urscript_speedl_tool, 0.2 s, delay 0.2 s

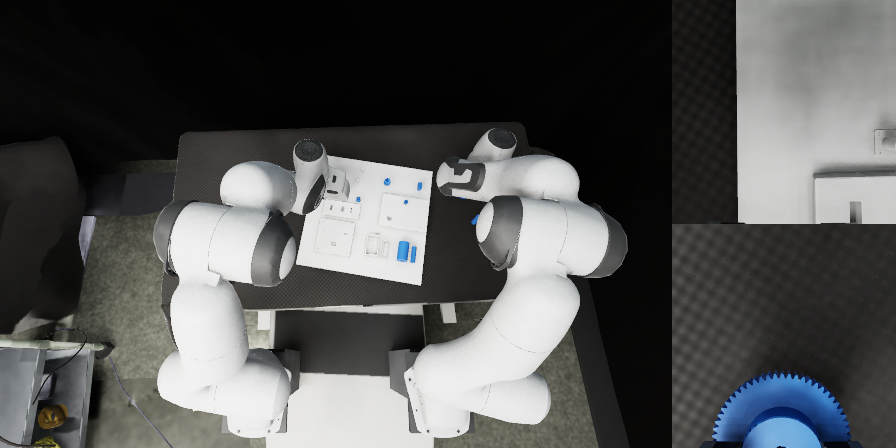R 402 1118 504, -1 100 -1, 98 0 -18, 32. L -63 1107 474, 2 100 1, 98 -1 -20, 30. Camera 1173, 0 95 32, 100 0 0

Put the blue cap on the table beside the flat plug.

speedl(in_tool([0.000, -0.001, 0.011, 0.00, 0.00, 0.00]), a=5) # right
rq_move(255) # right
speedl(in_tool([0.021, 0.135, -0.008, 0.00, 0.00, -0.02]), a=5) # left
rq_move(156) # left
